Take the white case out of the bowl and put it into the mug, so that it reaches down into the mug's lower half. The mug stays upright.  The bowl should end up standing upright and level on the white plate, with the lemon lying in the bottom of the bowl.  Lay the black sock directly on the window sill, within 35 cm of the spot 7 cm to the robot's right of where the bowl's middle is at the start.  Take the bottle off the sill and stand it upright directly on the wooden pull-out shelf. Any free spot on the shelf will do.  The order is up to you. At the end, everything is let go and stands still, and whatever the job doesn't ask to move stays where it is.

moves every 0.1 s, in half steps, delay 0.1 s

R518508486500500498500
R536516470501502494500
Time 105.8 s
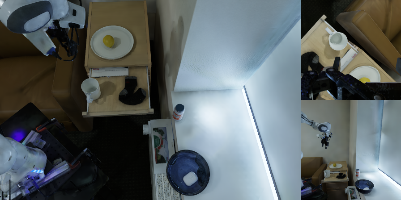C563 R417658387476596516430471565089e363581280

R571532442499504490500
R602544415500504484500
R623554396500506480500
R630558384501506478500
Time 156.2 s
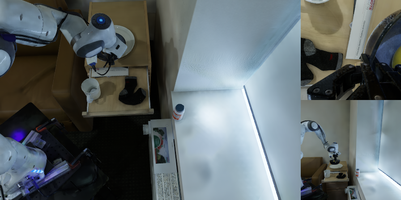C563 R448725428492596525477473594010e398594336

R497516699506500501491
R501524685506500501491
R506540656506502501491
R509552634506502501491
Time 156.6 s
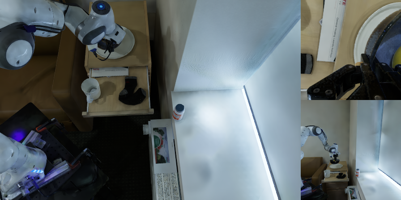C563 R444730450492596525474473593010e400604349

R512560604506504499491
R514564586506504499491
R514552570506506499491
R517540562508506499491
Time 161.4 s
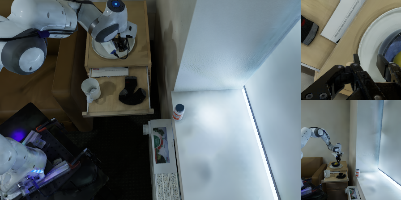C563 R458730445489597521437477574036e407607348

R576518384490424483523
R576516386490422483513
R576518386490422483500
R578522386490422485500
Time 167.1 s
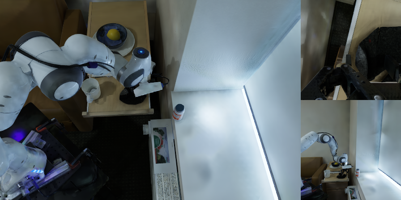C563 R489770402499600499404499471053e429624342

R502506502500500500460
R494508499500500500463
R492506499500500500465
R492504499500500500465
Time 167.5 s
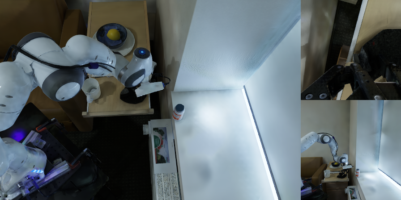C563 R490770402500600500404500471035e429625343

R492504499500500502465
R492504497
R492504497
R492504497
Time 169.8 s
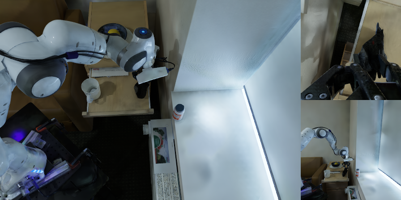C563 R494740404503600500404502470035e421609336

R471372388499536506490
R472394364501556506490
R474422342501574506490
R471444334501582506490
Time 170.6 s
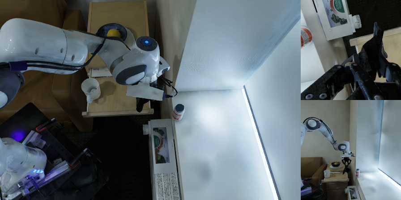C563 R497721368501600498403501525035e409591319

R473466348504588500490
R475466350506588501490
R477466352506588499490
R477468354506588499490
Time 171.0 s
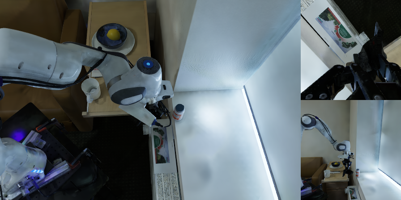C563 R498719344500600497422502562035e406588312

R482470359506588499490
R488470362506586499490
R503472367506586499490
R515474373506586499490
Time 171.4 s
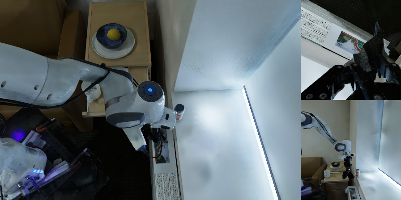C563 R500717321500600497453503588035e403586306

R533478387506574501490
R554480402506562501490
R581486423506540503490
R604494438504526504490
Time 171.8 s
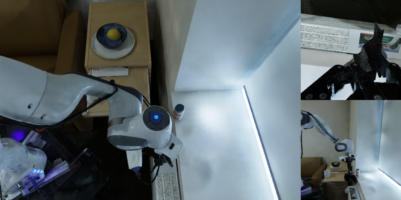C563 R507715302502600498485502599035e406586303

R623502464504514504490
R637508484503506506490
R643512501503504506490
R648512511505502507490
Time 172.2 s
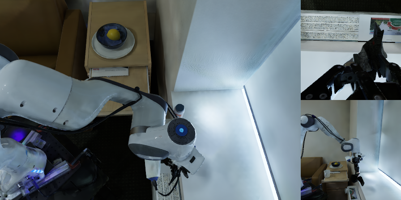C563 R524715295502600498492502600035e417593305

R649514515505502507490
R647514513505502507490
R631524499505502505490
R616532485507502505490
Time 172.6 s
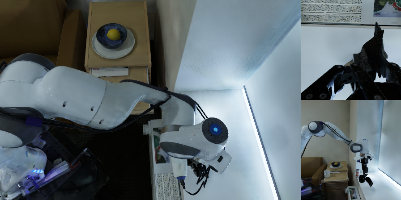C563 R544717296502600497493503600035e432607307

R588544470507502505490
R567550458507502505490
R544552451508502503490
R530552449508502503490
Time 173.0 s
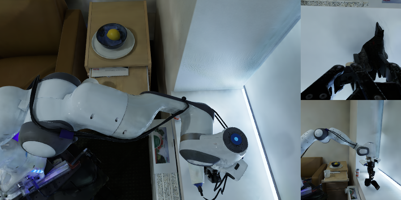C563 R557726290501600496493504600035e442621305

R518552448510502503490
R514550449510502501490
R508554449510502501490
R506558448508502501490
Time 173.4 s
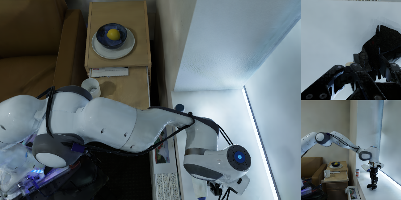C563 R559735281500600496492504600035e447630301

R512552451508502499490
R513546455508502499490
R516530468508502497490
R515518476508502497490
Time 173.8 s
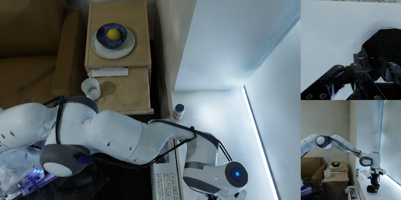C563 R558745272498600496492504600035e449637297

R515502490508502497490
R514490500508502497490
R511484505508504497490
R509484507508504497490
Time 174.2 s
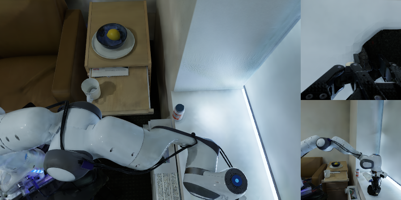C563 R559749269499600496492504600035e450640295

R505484507508504499490
R505486507508504499490
R504486504508504499526
R500490502506502501526
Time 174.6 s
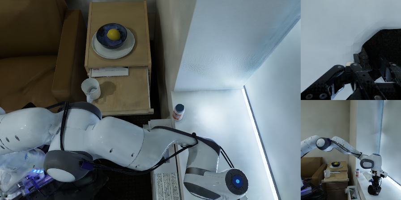C563 R561748270500600498493502600035e450640295

R496492502504500502526
R494494503502500502517
R495496505500500502507
R496498504
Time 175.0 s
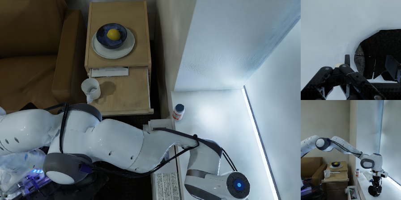C563 R561747270500600500494500600061e450640294

R496498504
R496498502
R496498500
R496498500
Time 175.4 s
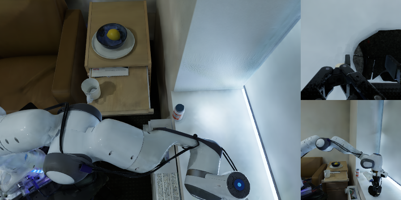C563 R561747270500600500493500600060e450640294

R496498500
R496498500
R496498500
R496498498
R496498498
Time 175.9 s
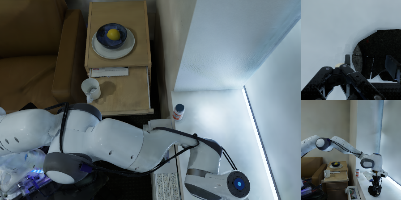C563 R561747271500600500493500600060e450640294

R495500495
R495500495
R496500496
hold
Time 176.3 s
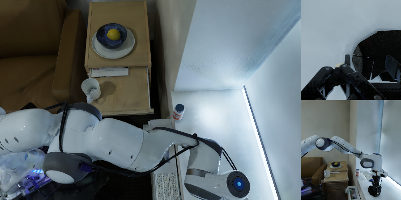C563 R560747270499600500493500600060e450640294

hold
hold
hold
R502476500500500500528
R502450500500500500528
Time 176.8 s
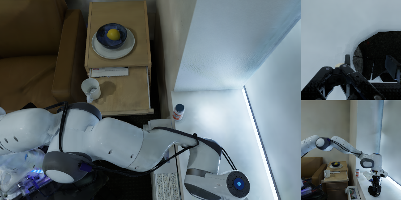C563 R560747270499600500493500600062e450639294

R500402502500500500526
R497364506500500500515
R483348538500500500506
R470346571
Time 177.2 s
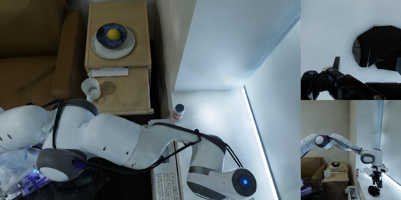C563 R562734271501600500493500600089e448633296

R450394617
R436438650
R426482667
R426504671
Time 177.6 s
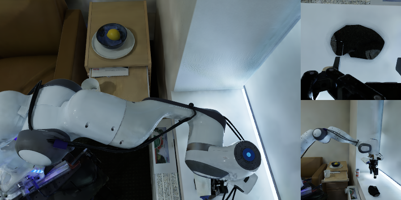C563 R557716288500600502493499600088e442619302

R430512665
R435510660
R439504658
R444500657
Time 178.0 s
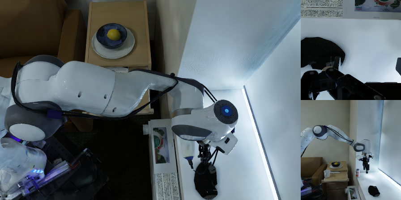C563 R546718316498600501493499600088e435612313

R448500655
R450500651
R458500636
R466500623
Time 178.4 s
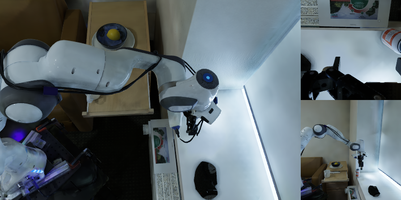C563 R537718341498600500493500600088e429608322

R476500600
R484500583
R495498560
R501498542
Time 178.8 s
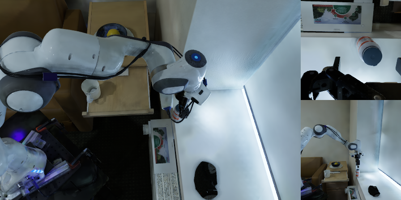C563 R531719357498600500493500600088e426607327

R507498525
R513498514
R513498508
R515498506
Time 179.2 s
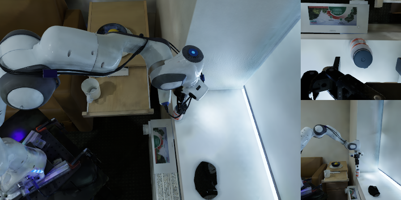C563 R530719360498600500494500600088e425607328

R515498506
R515498506
R511498507
R509500505
R508500503
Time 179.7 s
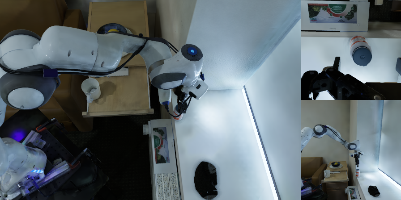C563 R531719361500600499493501600088e425607328

R506500499
R506498499
R504498500
hold
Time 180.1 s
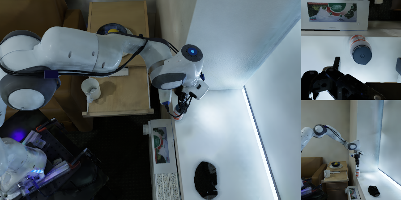C563 R531719361500600500494500600088e425607328

hold
hold
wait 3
R502522496500500502492
R507540495500500502492
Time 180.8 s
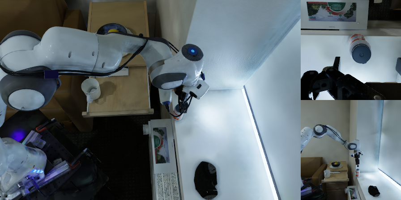C563 R532718361500600500493500600088e425608328

R511564493500500502493
R517582496
R518590500
R518590504
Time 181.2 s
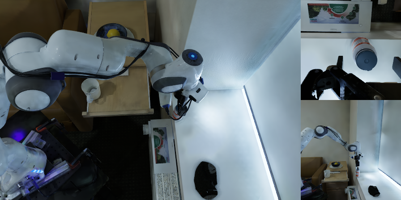C563 R531726359499600498494502600080e428610329

R515580508
R515570510506498499500
R513552510506498499500
R513540510506498497500
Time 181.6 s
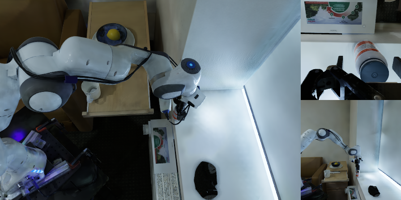C563 R532737359499600497494503600080e431616331

R513524510506498497500
R511514509508498499500
R509508509508500499500
R509506509508500499500
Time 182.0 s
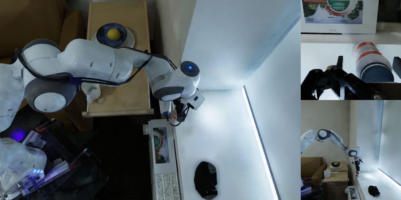C563 R532741359499600497494503600080e432618331

R507506509506498499500
R507506509506498499500
R507506507506498499460
R506506503504500498460
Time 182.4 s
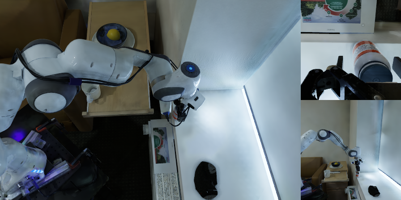C563 R533741360499600499494501600079e432618331

R504504500502500500460
R502502500500500500460
R500500502500500500460
R498498502500500500460
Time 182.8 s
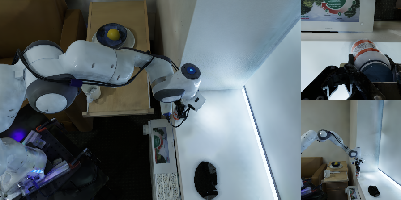C563 R533741360500600500494500600050e433619331

R498498500500500500460
R498498500500500500460
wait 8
R498476500
R498452502
R480420500
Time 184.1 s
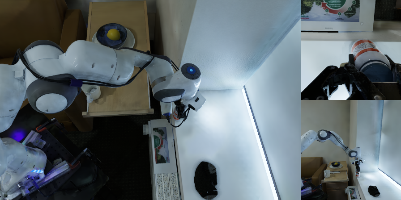C563 R534741360500600500493500600050e432618331

R458394497
R402406493
R353430485496500504490
R311460484494500503490
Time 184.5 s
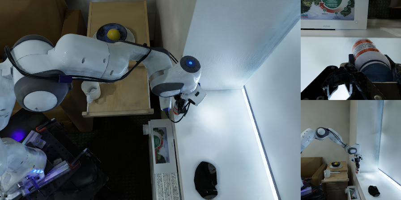C563 R531730362501600503493497600050e428611330

R292480486492502501490
R290494502494502499490
R295498516494504499490
R315504547496504500490
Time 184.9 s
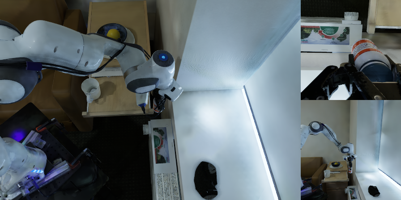C563 R505729365499600502492498600050e415598328

R337508572496504498490
R374516596
R402522611496502496490
R432538603496502496490
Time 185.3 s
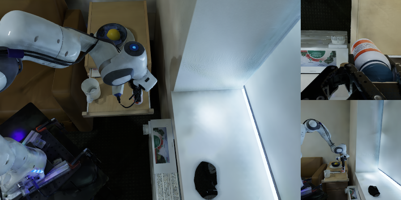C563 R482731379498600502492498600050e405593329

R455554589495504495490
R478576564494504497490
R494592548494504497490
R505598529494504497490
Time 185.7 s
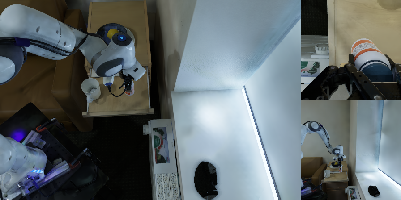C563 R472738392499600502491498600050e404596336

R510598517496506498490
R511584511498506498490
R511568509
R511554509
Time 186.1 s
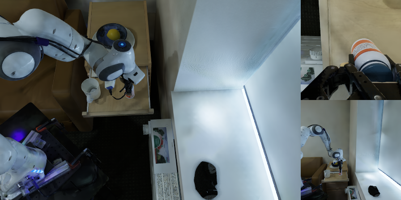C563 R472751394500600500492500600050e408603343

R509544509
R509538507
R509534505
R507524505
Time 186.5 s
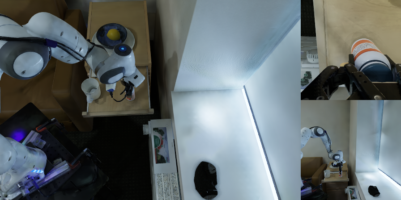C563 R472758395500600500492500600050e410608346

R507516505
R507508505
R507504505
R507502505
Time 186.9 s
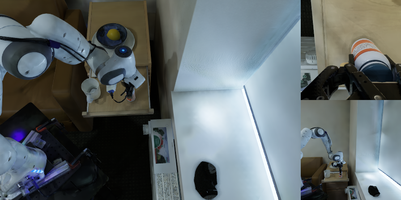C563 R472760395500600500493500600050e411609347

R506504503
R504504502
R502504500
hold
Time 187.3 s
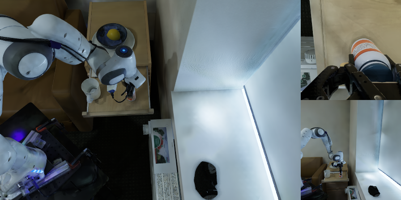C563 R473760395500600500493500600050e411609347

hold
hold
R500498500500500500526
R500498500500500500526
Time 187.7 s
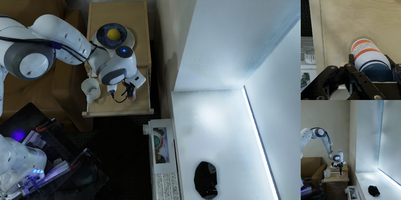C563 R473760395500600500493500600050e412610347

R500498500500500500526
R498500500500500500518
R498500498500500500509
hold
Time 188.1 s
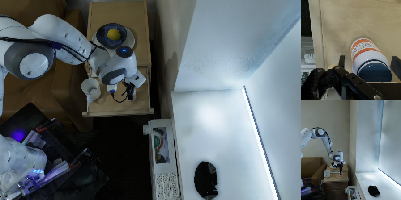C563 R473760396500600500493500600076e412610347

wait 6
R498480498
R498458498
R498428498
R496400498
R493378491
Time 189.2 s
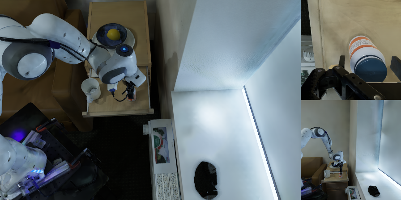C563 R474757397501600502493498600075e411608346

R489368487
R486368482494498501500
R484376480494500501500
R484394478492500501500
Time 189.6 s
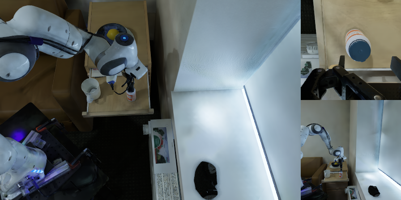C563 R475740398500600503494497600075e406600340

R486410478492500499500
R488434479492500499514
R488450481492500499514
R490468481494498499510
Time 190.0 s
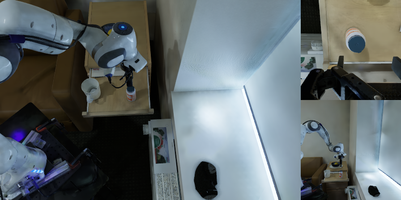C563 R474728398499600503494497600083e402594334

R490480481494498499500
R492486481492498499500
R492488481492498499500
R494488483492498499500
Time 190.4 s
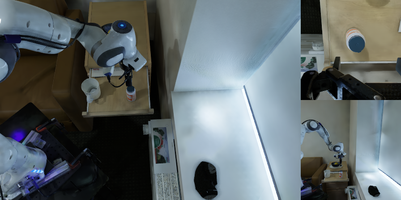C563 R474727398499600503494497600088e401593333

R496488483494500497500
R495488487
R495490491
R495494495
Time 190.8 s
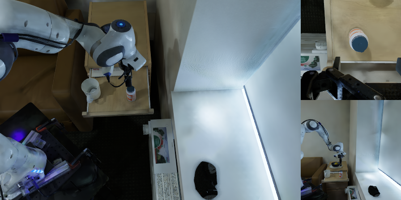C563 R473726396500600501493499600088e400592333

R498496498
hold
hold
hold
